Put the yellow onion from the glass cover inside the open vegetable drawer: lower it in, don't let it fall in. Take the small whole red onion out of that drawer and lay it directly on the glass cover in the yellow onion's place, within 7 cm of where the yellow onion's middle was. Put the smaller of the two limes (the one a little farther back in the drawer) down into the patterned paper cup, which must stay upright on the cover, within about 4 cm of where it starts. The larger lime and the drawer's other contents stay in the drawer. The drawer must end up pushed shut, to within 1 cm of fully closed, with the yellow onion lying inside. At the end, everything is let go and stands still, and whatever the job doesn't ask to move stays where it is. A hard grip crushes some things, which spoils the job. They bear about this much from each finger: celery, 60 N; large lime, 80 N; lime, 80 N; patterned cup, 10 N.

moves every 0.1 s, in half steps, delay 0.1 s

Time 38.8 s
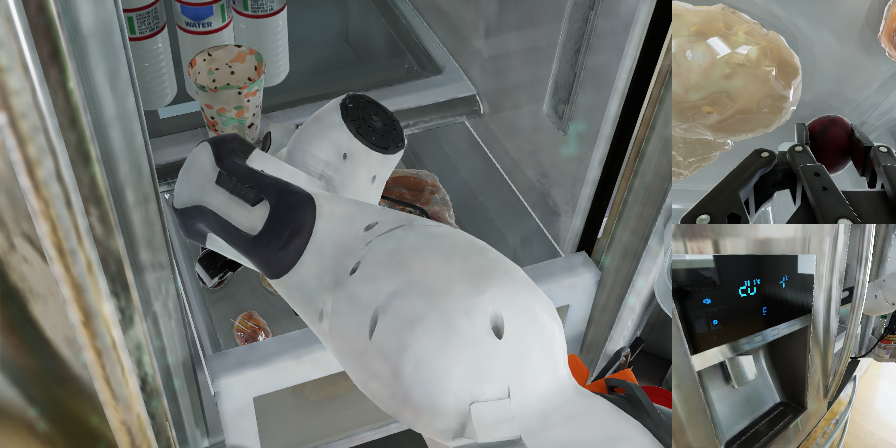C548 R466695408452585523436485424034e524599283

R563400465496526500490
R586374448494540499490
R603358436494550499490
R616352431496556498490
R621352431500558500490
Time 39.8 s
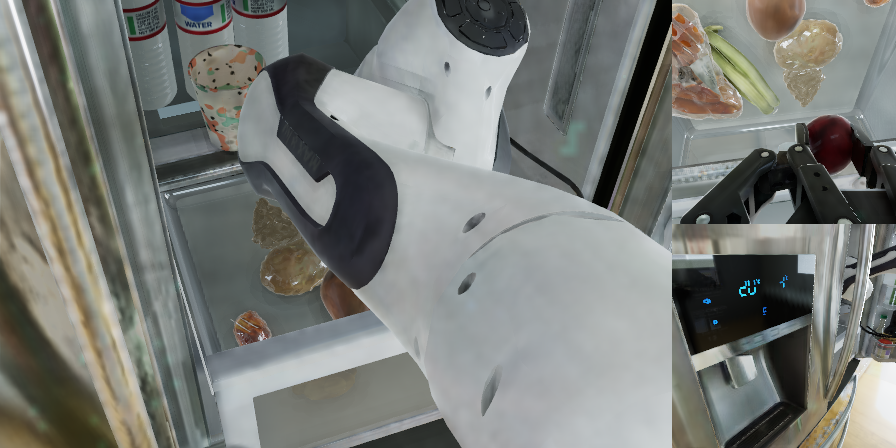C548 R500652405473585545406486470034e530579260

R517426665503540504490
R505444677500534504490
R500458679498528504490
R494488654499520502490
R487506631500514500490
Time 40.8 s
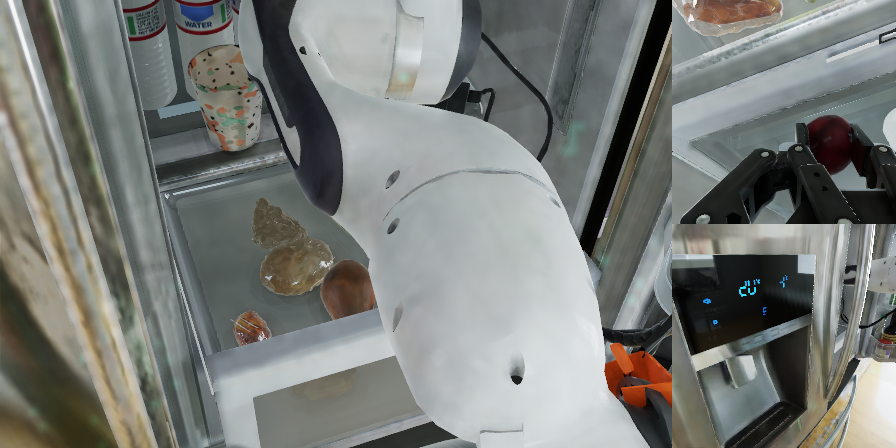C548 R504647442487584553401485500034e525605288

R495506511
R494496508501498503523
R496496505499498502523
R494498504499498502523
R494500504498498504515
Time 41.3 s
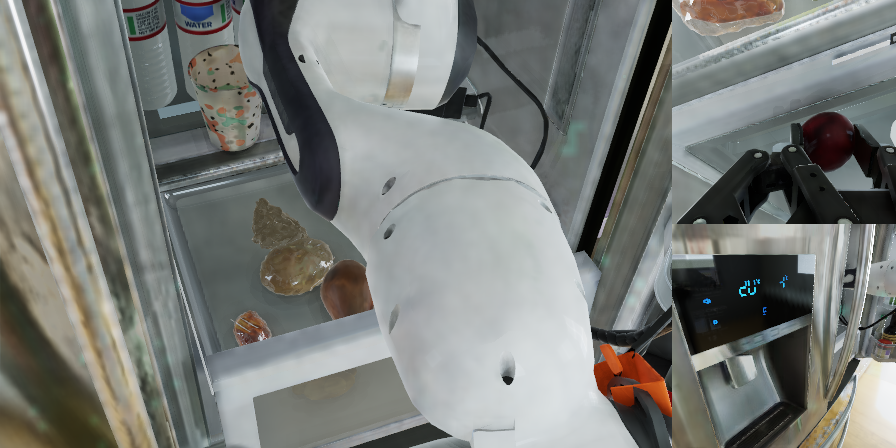C548 R504648443487584553401485499051e525608289

R495504502498498504506
R495506502
R496506500
R494502499
R492500498
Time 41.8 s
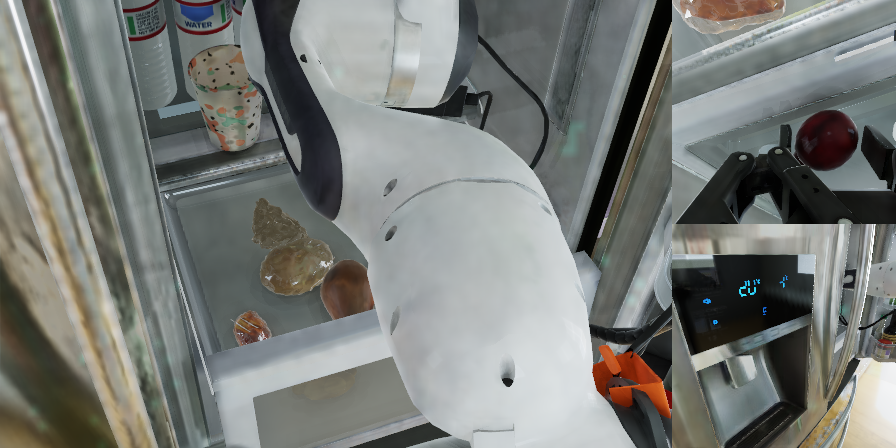C548 R504648444487584553401485499057e525609290

R495498497
R496498498
hold
hold
hold
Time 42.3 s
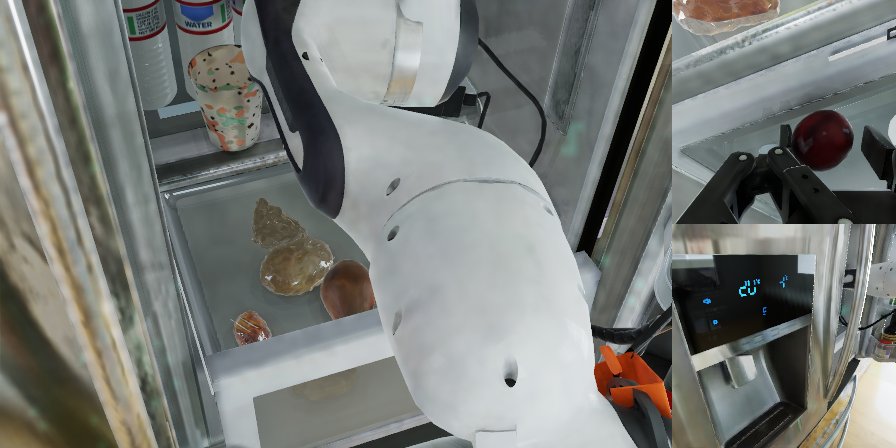C548 R503648444485584553401483499057e525608289

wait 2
R502478486
R506456474
R512438451499498497500
R517428426
R523448385497498492500
R529474350497496488500
R535498313499496484460
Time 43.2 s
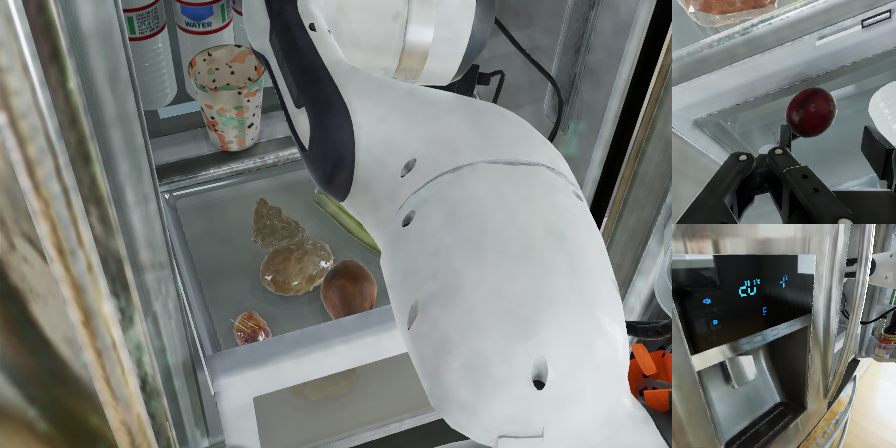C548 R504636436485583554401484497057e526598281

R544518284498496481460
R553558255491496481460
R563604234485494480460
R569630223484492482467
R567636216484492482476
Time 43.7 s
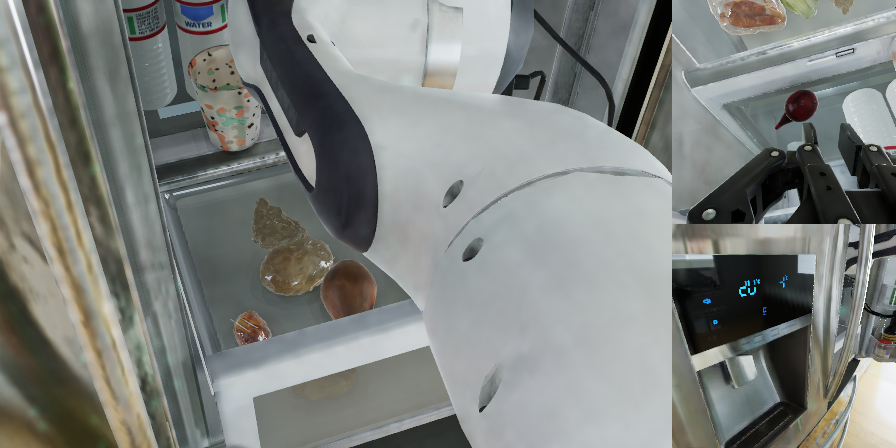C548 R509622411490580559401492493014e530577254

R567634211485488484486
R562626213487486485500
R556614235492486489500
R552584263500484491500
R547566316506480492500
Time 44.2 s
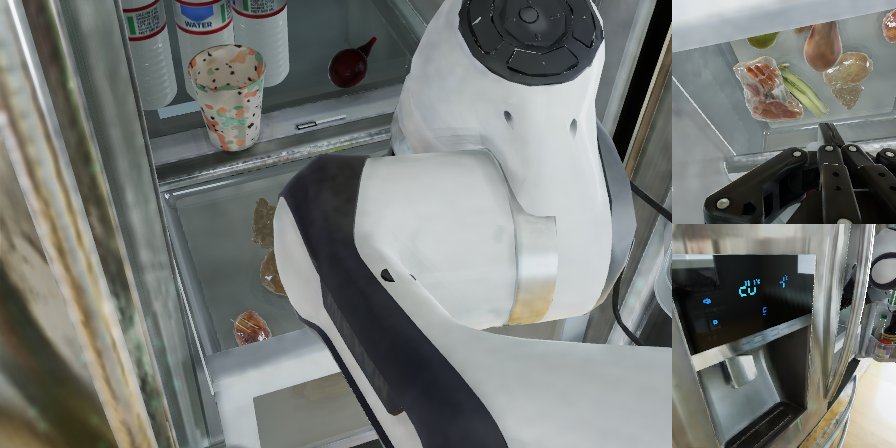C548 R518637373493586551401500487000e539569224

R542564359510478494500
R535590411511474494500
R530616450511470496500
R521622479510470498500
R511616496507472499500
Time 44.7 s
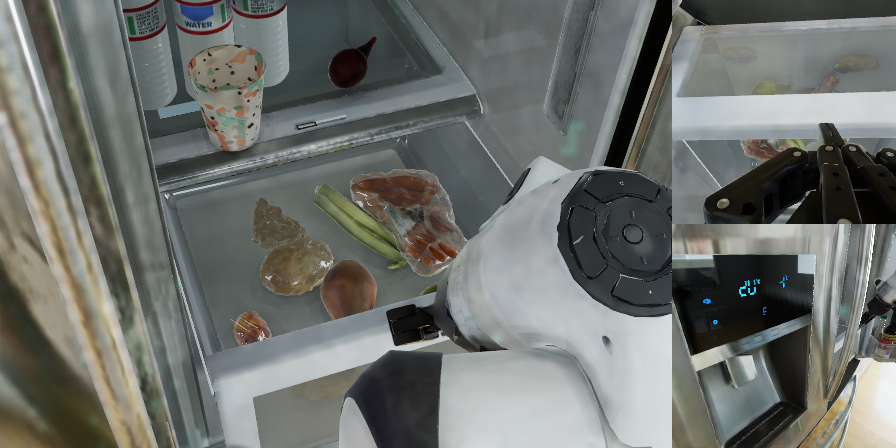C548 R526653353489585551404505471000e547571207

R503578504506482501500
R497544505506490501500
R496518505508496502500
R496504503507498503500
R498502499507498503500
